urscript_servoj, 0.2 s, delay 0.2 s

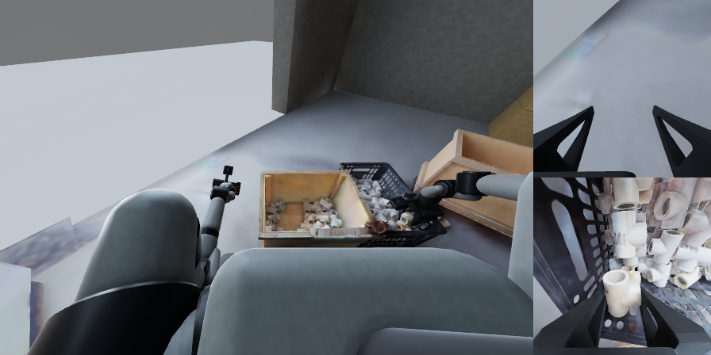R joints -47 74 -70 -70 -7 -12 -57, 357 -514 188, -15 -3 -99, 99 -2 -15, 46. L joints 6 14 0 -98 -1 39 -1, 593 272 122, 75 11 -65, -3 -98 -20, 89. Torso joints 15. Base. Camera 63 60 740, 69 0 -72, 0 -100 0
servoj([-0.8252, 1.2859, -1.2187, -1.2240, -0.1207, -0.2027, -1.0010]) # right
rq_move(124) # right
servoj([0.1023, 0.2454, -0.0066, -1.7044, -0.0090, 0.6832, -0.0094]) # left
rq_move(2) # left
set_torso([0.015])
set_base([0.000, 0.000, 0.0000])

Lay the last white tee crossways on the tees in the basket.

servoj([-0.7946, 1.2589, -1.1990, -1.1769, -0.1388, -0.2134, -0.9749]) # right
rq_move(157) # right
set_base([0.000, 0.000, 0.0001])
